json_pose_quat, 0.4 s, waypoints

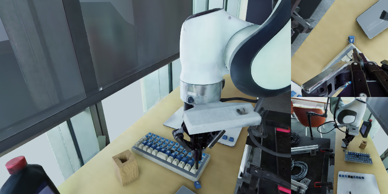R 474 197 104, 0 0 -100, 74 68 1, 8. Camera 352 557 450, 56 -72 -41, -81 -57 -9
{"arm": {"position": [0.474, 0.197, 0.104], "rotation": [0.001, 0.402, 0.916, 0.002], "gripper": 0.008}}

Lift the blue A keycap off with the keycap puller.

{"arm": {"position": [0.488, 0.202, 0.151], "rotation": [-0.002, 0.388, 0.922, 0.002], "gripper": 0.000}}
